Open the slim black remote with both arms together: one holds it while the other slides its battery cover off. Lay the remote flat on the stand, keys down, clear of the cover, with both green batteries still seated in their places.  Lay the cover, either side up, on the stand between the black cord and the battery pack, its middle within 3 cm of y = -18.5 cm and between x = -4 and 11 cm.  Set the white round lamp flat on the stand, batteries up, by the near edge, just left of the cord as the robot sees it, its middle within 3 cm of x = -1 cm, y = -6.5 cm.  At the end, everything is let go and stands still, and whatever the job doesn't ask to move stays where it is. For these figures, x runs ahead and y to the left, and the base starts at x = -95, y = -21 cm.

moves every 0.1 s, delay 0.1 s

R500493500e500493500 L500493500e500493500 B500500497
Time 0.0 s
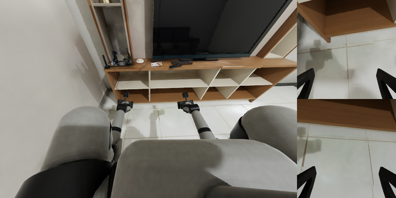C546 R586657384512565576598480502089e576605266 L446656385487564576598521500089e457604267

R500484501e500486500 L499484502e500486501
R500478501e500480500 L499478502e500480501
R500477501e500478500 L500477501e500478501
R500476501e500477500 L501477501e500478500
R500476501e500477500 L500478500e500478500
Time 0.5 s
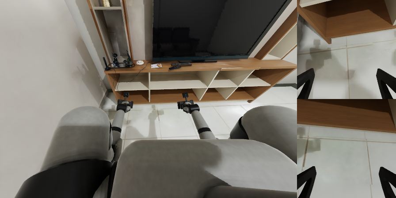C546 R585659385512565575598480501089e574607266 L445657386487564576598521499089e455607268

R500476501e500477500 L500477500e500478500
R500476501e500478500 L500477500e500478500
R500476501e500478500 L500477501e500478501
R500476501e500478500 L500477501e500478501
R500476501e500477500 L500477501e500477500
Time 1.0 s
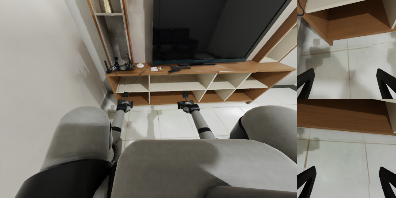C547 R586656383512565575598480502089e575604265 L445654384487564576598521499089e456603266

R500476501e500477500 L500477500e500477500
R500476501e500477500 L500477500e500478500
R500476501e500478500 L500478500e500478500
R500477501e500478500 L499478500e500478500
R500477501e500478500 L499477501e500478500
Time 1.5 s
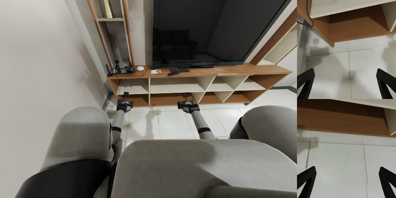C546 R581654387512565575598480501089e570602269 L440652388487564576598521499089e451601270

R500476501e500477500 L499477501e500478500
R500476501e500477500 L500477501e500478500
R500477501e500477500 L501478500e500478500
R500476501e500477500 L501478500e500478500
R500484500e500484500 L500484500e500485500
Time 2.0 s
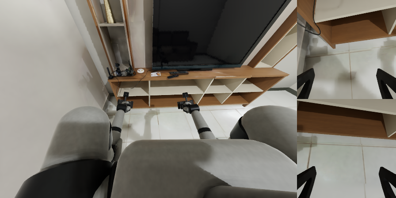C546 R585652384512565575598480502089e574601265 L444650384487564576598521500089e456600266

R500491500e500492500 L499491500e500492500
R500496501e500497500 L499496500e500497500
R500498501e500498500 L500498501e500498500
R500498501e500499500 L500498501e500499501
R500498500
R500498500
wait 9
R500494496501498499470 L507495498500502500462
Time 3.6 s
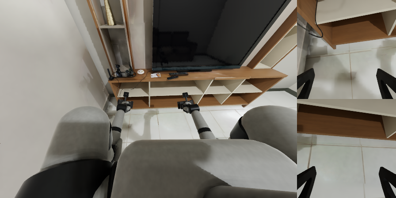C545 R583653381512564576598480502089e573602262 L443652381487564576598521500089e454601263

R500489492503495498470 L514491496499505499462
R502482482506490495483 L529482493498511499475
R502479473507487493500 L540481487497515498495
R501475468508484492500 L547478485497517497500
R502473467508484492500 L547476485496517497500
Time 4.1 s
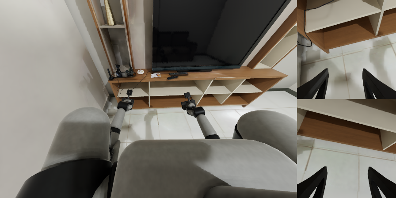C545 R583643375504555583595473513058e581602250 L455643379499565576597520485048e450601260

R503472467509484491500 L547475485496517498500
R500473467509483492500 L548474485497517498500
R499474466508483492500 L547473487497518498500
R499473466508483492500 L548471488497518498500
R497472466509482492500 L549475487497518498500
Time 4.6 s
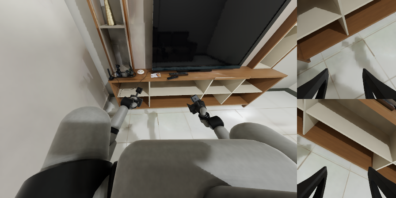C545 R585626360486540591584456532058e593597229 L479632372524569568589514456049e444597260

R497473464509482492500 L552478486497519497500
R496472463509482492500 L552483485496520497500
R496471464509482492500 L551484486497519498500
R497470464509481492500 L552485486497519498500
R497470464509481492500 L552485485496519497500
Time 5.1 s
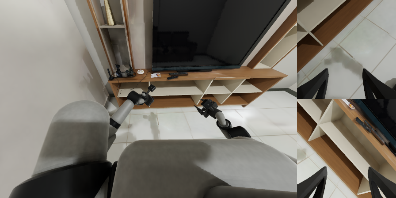C545 R585606342460525588560434546058e596589212 L509623364549571551567507426049e442591269

R499471466509483493500e485500482 L550486486496519497500
R501473468509485493500e482506488 L551484488498518497500
R504478477507490496500 L538487491499513498500
R505485485505493497500 L527489495499509498500
R502494492502497499500e491506501 L512494498499505499500
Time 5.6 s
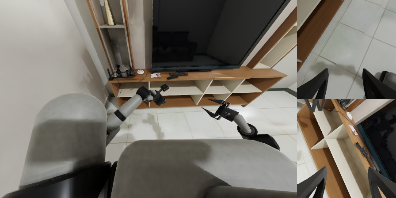C545 R584593328441518579540422548058e592589205 L529618358562571533546500411049e444586277

R502498497e491507501 L505497499
R502498500 L502498499
L502499499
L502499499
L502499499
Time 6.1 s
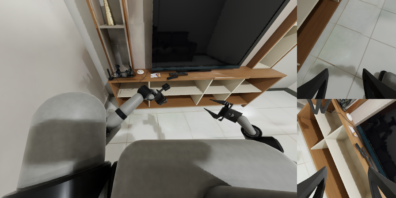C545 R585593328441518579540422548058e590590205 L530618358563571532545500411049e445585279

L502498500
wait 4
B505499501
B510498501
B515496500
B518495500
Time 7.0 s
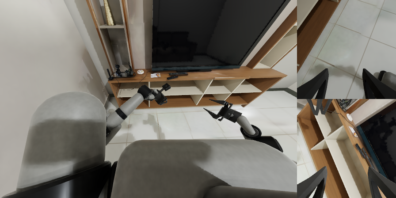C545 R585593329441518579540422548058e591590207 L530618359563571531545500410049e445585280

B519494500
B519494500
B519494500
B519495500
B519495500
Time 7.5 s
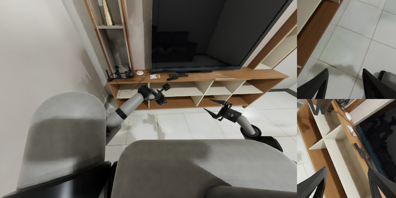C547 R588594334441518578539422548058e595591212 L533618364563571532545500411049e449585285

B519495500
B519494500
B519494500
B519494500
B519494500
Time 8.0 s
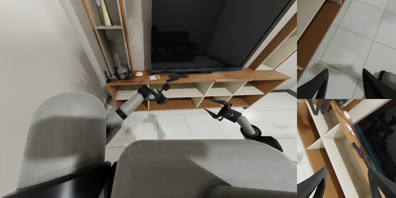C546 R588597332442518579540422547058e592594209 L533621362563571531544500410049e447588284

B519494500
B519494500
B519494500
B519494500
B519494500
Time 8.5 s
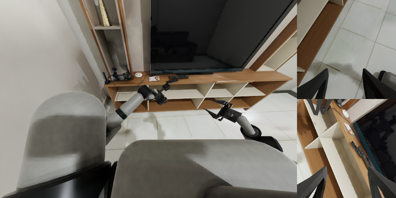C546 R587597332441518579540422548058e593594210 L532621362563571531545500411049e447588283

B520494500
B520494500
B520494500
B519494500
B519495500
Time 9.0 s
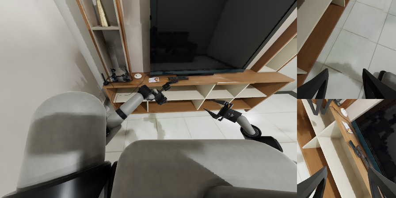C546 R583596332442518579540422547058e587593210 L528620363563571531544500410049e442587285

B519495500
B519495500
B519494500
B519494500
B519494500
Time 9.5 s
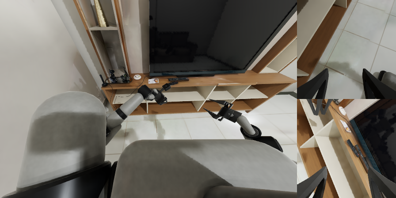C546 R587595332442518579540422547058e592592210 L533619363563571531544500410049e447586285

B519494500
B519494500
B519494500
B519494500
B519494500
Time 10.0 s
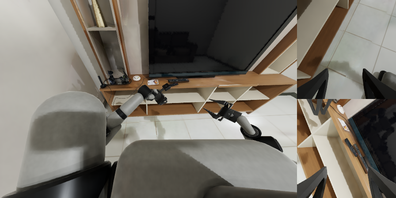C546 R583595335441518579540422548058e589592213 L529619366563571531544500410049e443586287

B519494500
B519494500
B519494500
B519495500
B519495500
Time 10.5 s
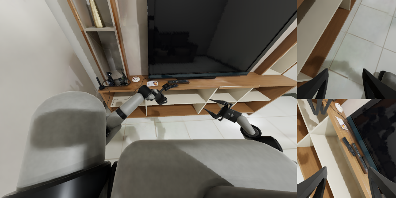C545 R583589336441518579540422548058e589586214 L528613366563571531545500411049e443580287

B519495500
B519494500
B519494500
B519494500
B520494500
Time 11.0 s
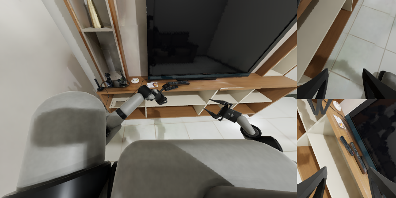C546 R587597332442518579540422547058e592594210 L533622363563571531544500410049e447589285

B520494500
B520494500
B519494500
B519494500
B519494500
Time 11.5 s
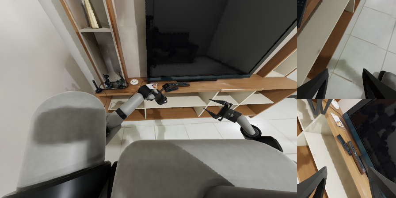C546 R590596331441518579540422548058e595593208 L535621361563571531545500410049e450588282

B519494500
B519494500
B519494500
B519494500
B519495500
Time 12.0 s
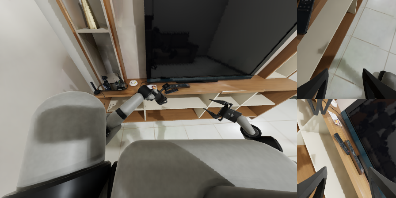C546 R587594332441518579540422548058e592591209 L532618362563571531544500410049e447585283

B519495500
B519495500
B519494500
B519494500
B519494500
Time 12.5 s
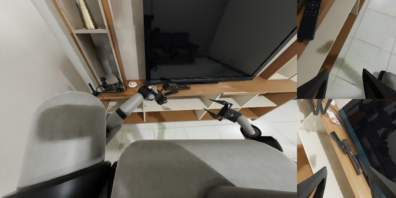C547 R588598333442518579540422547058e592595210 L533622363563571531544500410049e448589285

B519494500
B519494500
B519494500
B519494500
B520494500
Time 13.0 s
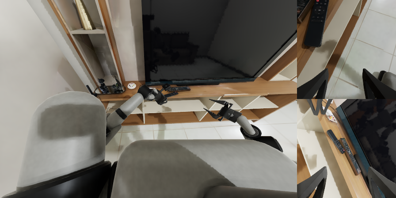C546 R587595332442518579540422547058e592592209 L533620362563571531544500410049e447587284

B520494500
B520494500
B519494500
B519494500
B519495500
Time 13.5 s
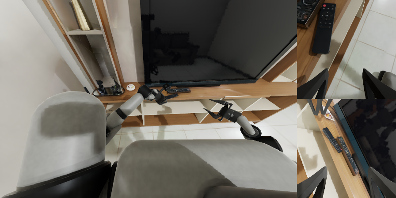C547 R587598331441518579540422548058e593595208 L533623361563571531545500411049e448590282

B519495500
B519495500
B519494500
B519494500
B519494500
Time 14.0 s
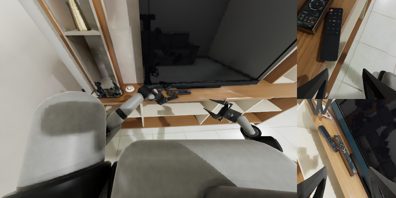C546 R586595331442518579540422548058e591592209 L532619362563571531544500410049e446586283

B519494500
B519494500
B519494500
B519494500
B519494500
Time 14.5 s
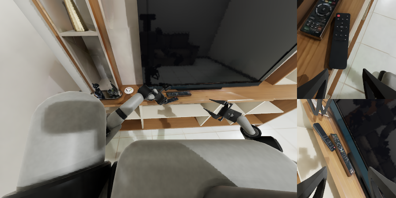C547 R586596332440518578539422548058e593593210 L531620362563571532546500411049e447587282

B519494500
B519494500
B520494500
B520494500
B515496500
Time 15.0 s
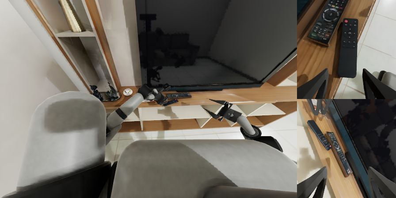C546 R586595330443518580541422547058e589592208 L532620362564571530543500410049e445587285

B510497500
B505498500
hold
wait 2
L504504499500501500510
L509509497500503500510
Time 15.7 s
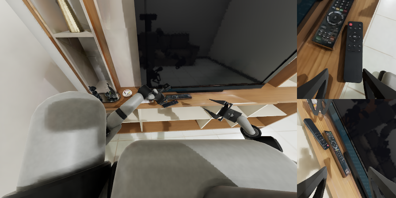C546 R587602331441518579540422548058e592599208 L532626361563571531544500410052e447593283

L514516496500505500506
L513516497501505500500
L511514498501504501500
L507508498
L505507499
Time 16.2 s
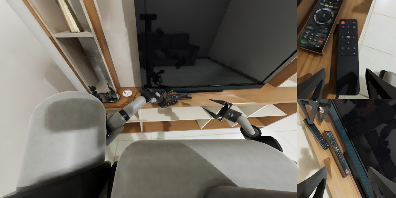C546 R587602331441518579540422548058e592599208 L538634360565571527538500408057e449594283

L503507501
L503510499
L504508499
L503507499
L502508498
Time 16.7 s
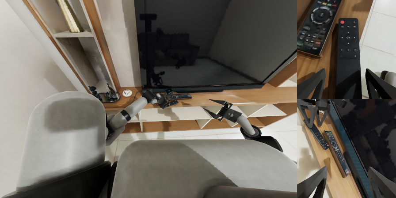C546 R587602331441518579540422548058e592599208 L539637361565571528538501407057e451594283

L502509498
L502507498
L502503498
L502501498
L501501498
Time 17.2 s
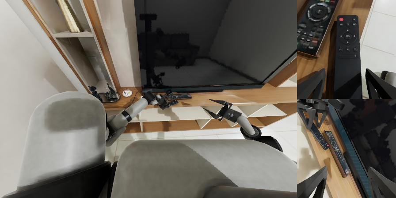C546 R587602331441518579540422548058e592599208 L539639361565571527538501407057e452595283

L500502498
L500501498
L500501499500501500468
L500500500500501500468
L499500500500500500480
L499500500499500500489
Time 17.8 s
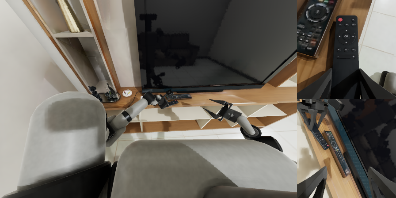C546 R587602331441518579540422548058e592599208 L540639361565571527537501407037e451595283

L499500500499500500489
L499500500500500500489
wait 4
L500492498
L500485497
R499499501501498500500e490509507 L499471494497500498490
R497498503502497499500e489512510 L499460493496500496490
R494497507504494497500 L493458498490499491490
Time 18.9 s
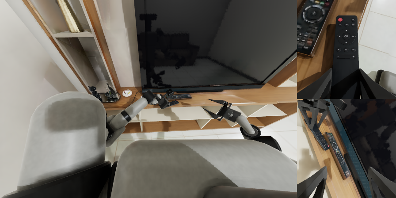C546 R586601331439517578538421547058e592600211 L539632357567571523537496407037e450594283

R490497509506490495500 L489462500485498487490
R485497511508487493500e510504528 L485470500480497485490
R484495512508485492500e511503532 L486473497478497483490
R484494513509485492500 L487473498477497482490
R485495514509486492500 L487475497476497481490
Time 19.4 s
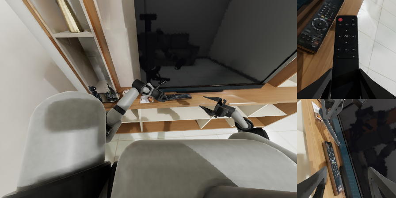C546 R579600336426514566521412542058e595603223 L531618358583556506536455418037e449593284

R482495515509485492500 L488474497476497481490
R482494516509485492500 L488474498477497482490
R476491520510486492500 L489477498477498481490
R471489524510486492500 L488479499477498481490
R467487528510486493500 L487482499477497482490
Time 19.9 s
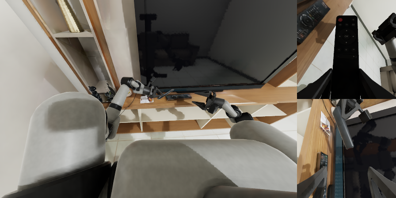C546 R566599344413516546499405531058e601600243 L523609357596527493519417448037e450594286

R466486531510486493500 L487481500477497481490e499495504
R464484532511486493500 L488481499477498480490e498494504
R463484532511486493500 L483487500477497483490
R464484531511486494500 L482483503479497484490
R464485530510486494500 L488482501480498483490
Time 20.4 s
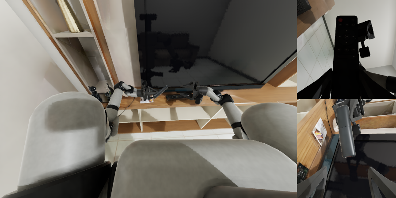C546 R549595358406521527482402513058e599594267 L515602357599490496490401487037e451593286

R473487523507490495500e486478543 L492490499484499489490
R480489515505493497500e491481529 L490492501490499494490
R490493506503496499500 L496493500496500497490
R495498502 L499495500
R497499500 L500495500
